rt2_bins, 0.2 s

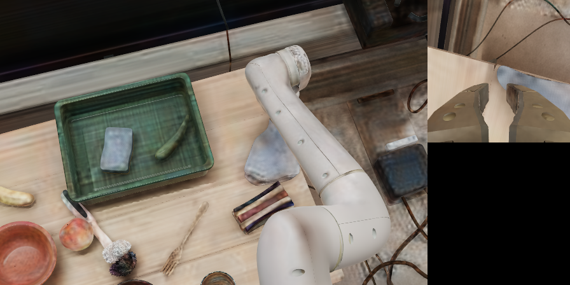R 764 -366 42, 17 -8 -98, -96 -24 -15, 45. Camera 209 -48 1226, 40 -12 -91, -29 -96 0

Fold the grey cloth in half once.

0 129 126 126 128 126 126 187
